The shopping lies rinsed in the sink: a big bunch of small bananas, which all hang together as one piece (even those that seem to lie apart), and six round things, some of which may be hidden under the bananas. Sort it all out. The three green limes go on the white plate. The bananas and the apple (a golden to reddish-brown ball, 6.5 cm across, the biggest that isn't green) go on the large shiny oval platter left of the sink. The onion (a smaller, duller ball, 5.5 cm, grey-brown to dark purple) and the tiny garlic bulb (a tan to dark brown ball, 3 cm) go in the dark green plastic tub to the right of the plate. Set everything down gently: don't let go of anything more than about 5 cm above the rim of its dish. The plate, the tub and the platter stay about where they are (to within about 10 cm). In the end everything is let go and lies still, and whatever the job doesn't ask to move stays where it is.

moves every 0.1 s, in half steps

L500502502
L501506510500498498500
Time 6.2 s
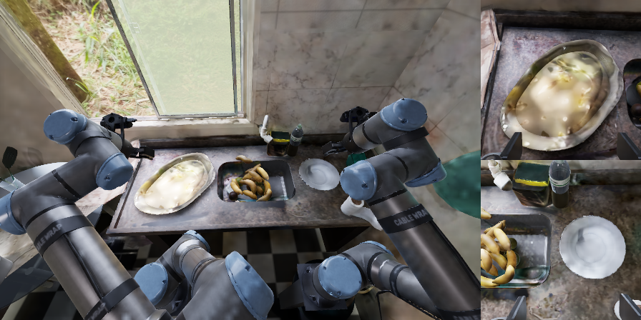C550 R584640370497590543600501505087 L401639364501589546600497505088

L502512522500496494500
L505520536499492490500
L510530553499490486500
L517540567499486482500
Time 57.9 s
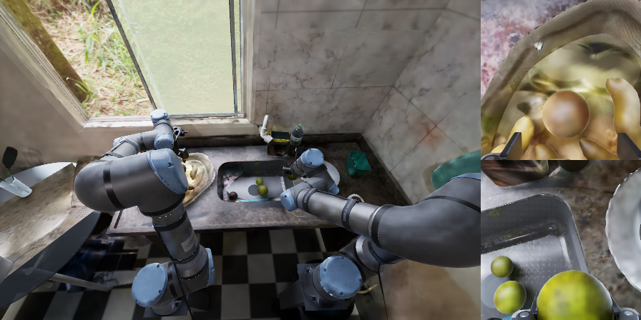C550 R562714397499592539597510479058 L406711419500600500597500477088

R554514536490500497490
R611530568480500495490
R674546593472500496490
R725562602468500498490
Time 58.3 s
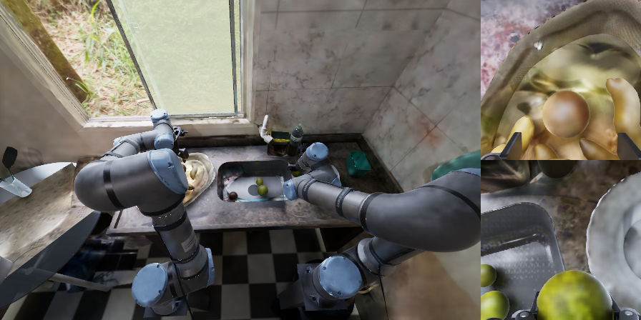C550 R573717404501594533597507479058 L406711419500600500597500477088

R689552580474500500490
R694556566476500502490
R657546545482500505490
R614534530488500503490
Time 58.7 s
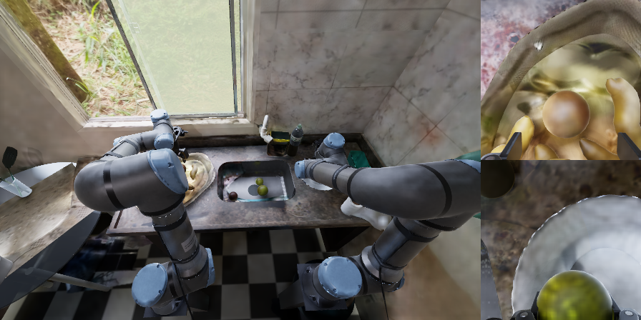C550 R597723413501597523597505478058 L406711419500600500597500477088

R573522517492500503490
R537512509
R518506505
R506504502
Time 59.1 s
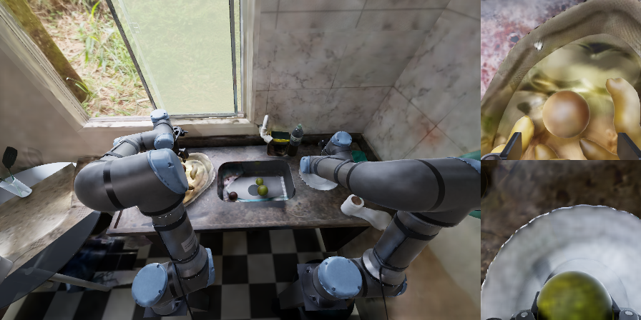C550 R603725414500598521597505478058 L406711419500600500597500477088

hold
hold
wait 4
R498506506
R497514512
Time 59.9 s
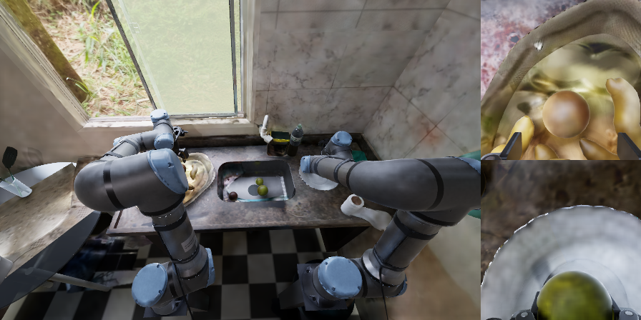C550 R603726415499598520597505478058 L406711419500600500597500477088

R499520516
R499526520
R499528518
R499528514
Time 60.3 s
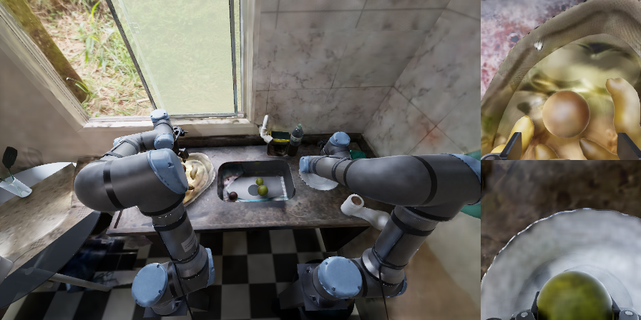C550 R603728417499598520597505478058 L406711419500600500597500477088

R499522510500500500520
R499518508500500500520
R500512504500500500520
R500506504500500500520
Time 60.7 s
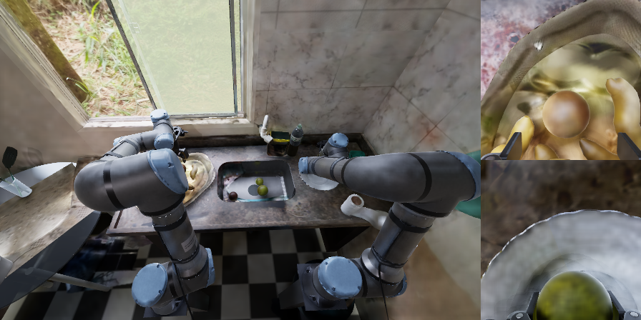C550 R603731417499598520597505478071 L406711419500600500597500477088

R500492500500500500513
R500478496
R500468494
R501458492
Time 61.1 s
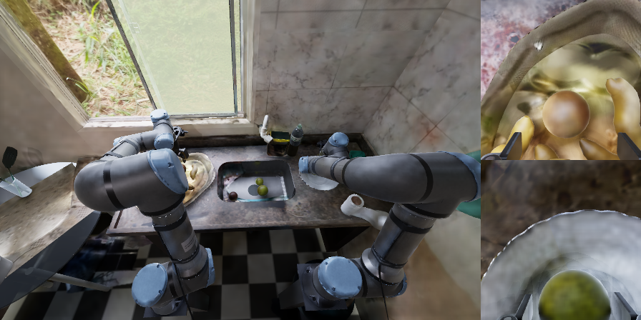C550 R603729417499598520597505478077 L406711419500600500597500477088

R501452492502500500511
R501450490502500500511
R500462494502500500511
R500472496500500500510
